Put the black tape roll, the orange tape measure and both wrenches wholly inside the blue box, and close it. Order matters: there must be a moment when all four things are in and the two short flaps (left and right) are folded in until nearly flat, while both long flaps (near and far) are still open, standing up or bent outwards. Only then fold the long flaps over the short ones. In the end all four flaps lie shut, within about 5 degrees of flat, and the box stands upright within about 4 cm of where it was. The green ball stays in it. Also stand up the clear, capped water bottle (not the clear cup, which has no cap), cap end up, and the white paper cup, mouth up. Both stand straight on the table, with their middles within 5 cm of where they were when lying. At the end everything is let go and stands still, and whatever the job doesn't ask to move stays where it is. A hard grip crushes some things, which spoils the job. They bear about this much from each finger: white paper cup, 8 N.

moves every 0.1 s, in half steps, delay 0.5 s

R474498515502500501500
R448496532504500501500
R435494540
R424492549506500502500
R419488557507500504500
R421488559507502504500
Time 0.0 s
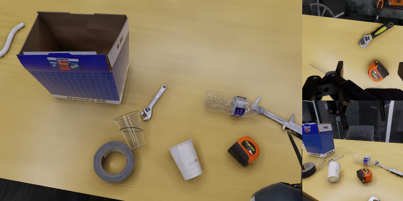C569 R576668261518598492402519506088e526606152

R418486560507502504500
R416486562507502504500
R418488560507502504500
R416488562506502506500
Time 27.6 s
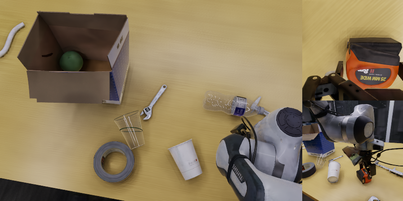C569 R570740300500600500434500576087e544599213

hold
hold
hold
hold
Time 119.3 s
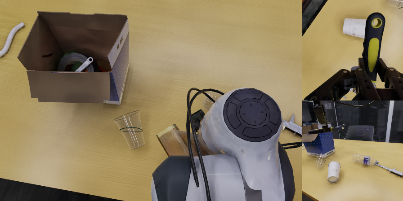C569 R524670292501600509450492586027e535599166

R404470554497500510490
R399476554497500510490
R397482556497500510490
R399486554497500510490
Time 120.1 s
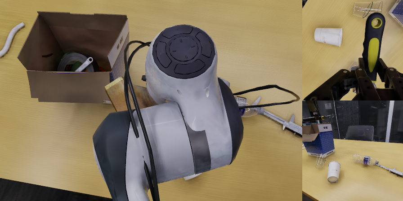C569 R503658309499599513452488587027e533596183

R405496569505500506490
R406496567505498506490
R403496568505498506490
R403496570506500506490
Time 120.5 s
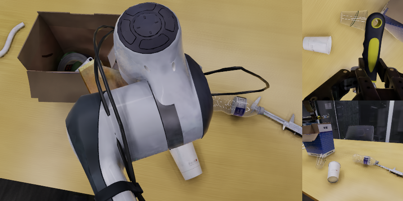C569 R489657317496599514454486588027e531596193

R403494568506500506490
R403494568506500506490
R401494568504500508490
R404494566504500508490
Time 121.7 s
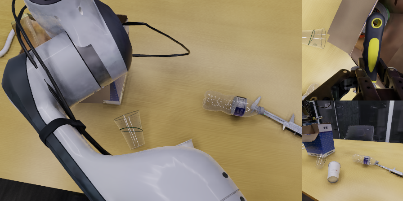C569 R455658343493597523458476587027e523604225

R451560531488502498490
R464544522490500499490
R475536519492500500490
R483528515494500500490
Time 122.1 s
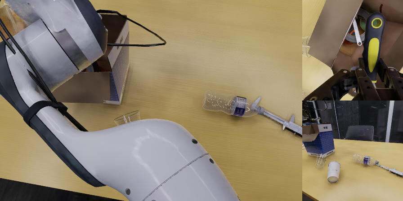C569 R444660351492596525459474587027e517612236

R488524513494500498490
R489520509494500498490
R489518507494498498490
R488516505494498500490
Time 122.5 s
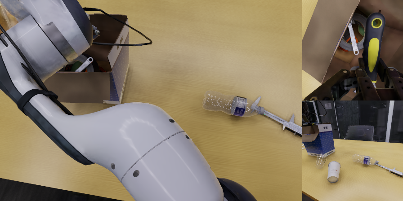C569 R438670356494598521459478589027e511620244

R488514505
R490514505
R491514503494498498490
R492510500
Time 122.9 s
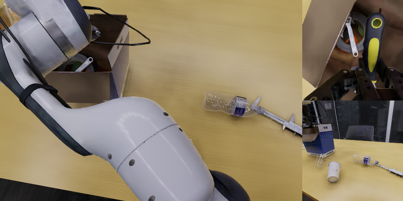C569 R438674358495598520460480589027e509624247

R488504498
R489500496
R489496496
R491496495
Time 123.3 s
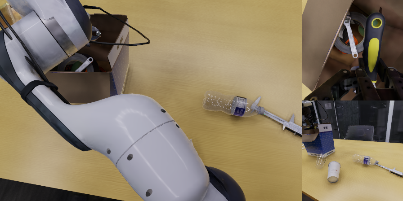C569 R438677360495598518460482590027e508627249

R492496493
R493498496
R495500496
hold
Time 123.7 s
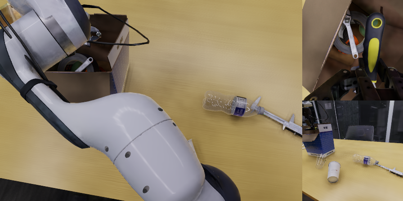C569 R437678361496598517461483590027e507630250

hold
hold
hold
hold
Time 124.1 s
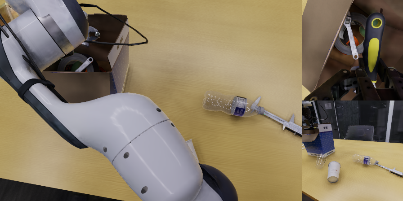C569 R437678360496599517461483590027e506630251

hold
R496512499
R495526503
R494538505499502502490
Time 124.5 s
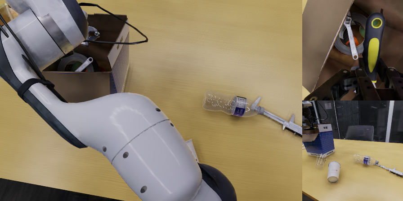C569 R436678360497599516459484590027e505631251

R491548508
R491552510
R489554509
R489556507501504504490
R491556508
R491562508496502505490
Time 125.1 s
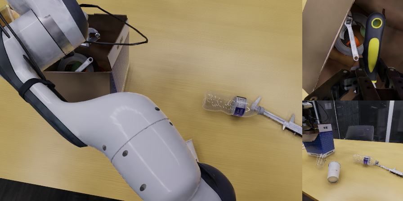C569 R436681360497599515459485590027e505632251

R490568505494500506490
R492552506494500506490
R491550508495500511490
R491542510496498513490
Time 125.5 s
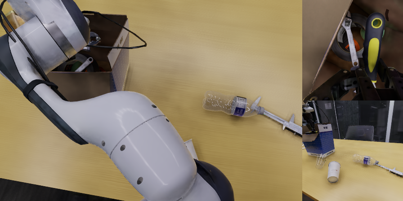C569 R435688362497599515459485590027e505634253

R492538512495498515490
R493530508498498512490
R492528506498500512490
R489524501498500512490
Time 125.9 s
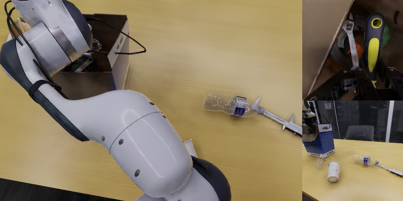C569 R435698362496599511459488590027e505637255

R489524496498500514490
R490522497498500514490
R491526495498500514490
R492528493498500514490
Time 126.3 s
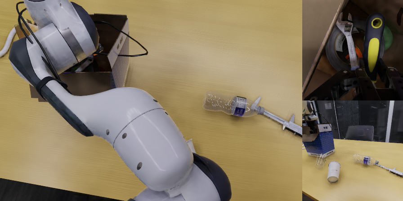C569 R435703364492599509459489590027e505639256

R490526491498500512490
R491520489499500510490
R492514485498500508490
R490510484498500506490
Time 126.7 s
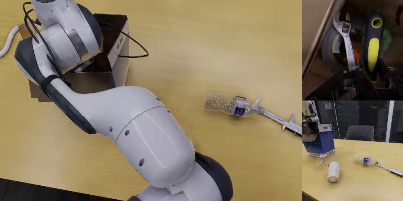C569 R434705365489599509459487590027e506640257

R490506484498498506490
R492506485498500506490
R497508484
R501508484
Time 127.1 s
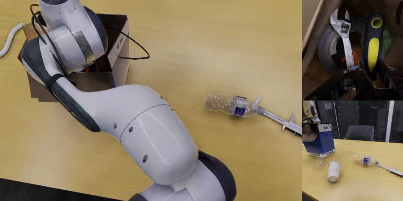C569 R435708366486599509460486591027e508640258

R505510485
R504508487
R502508492
R501506496
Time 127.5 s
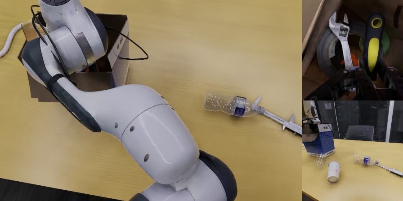C569 R433708366483598509460485590027e508639258

hold
hold
hold
hold
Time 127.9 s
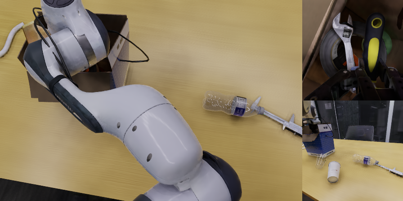C569 R433708365483598508460485590027e509638257

hold
hold
hold
hold
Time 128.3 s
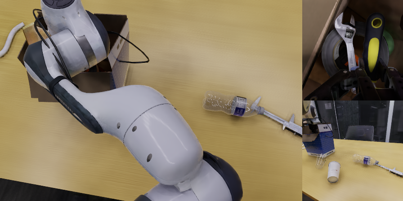C569 R434709364483598508460486590027e510637257

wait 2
R499500504500500500515
R499500504500498500515
R499500504500498500515
R499500504500498500508
hold
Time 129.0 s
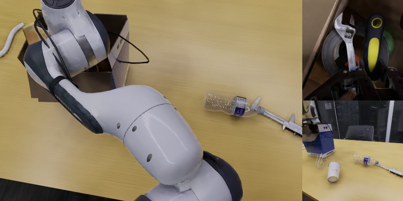C569 R434709364483598508460486591027e510637257

hold
hold
hold
hold
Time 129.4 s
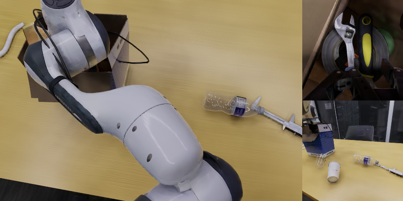C569 R434709364483598508460486591042e510637257

hold
hold
hold
R501500496
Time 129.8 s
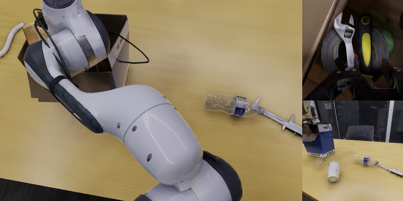C569 R434709364483598508460486591042e510637257

R501500496
hold
R504470495501502490500
R506440494504502480500
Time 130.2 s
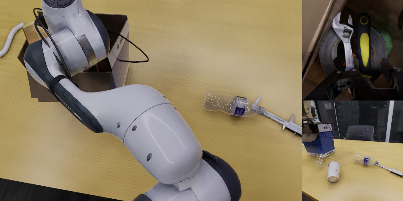C569 R433709365483598508460485590042e509638257

R506412494512504476500
R508398496517508478500
R514394494518510483500
R526392491514510488500
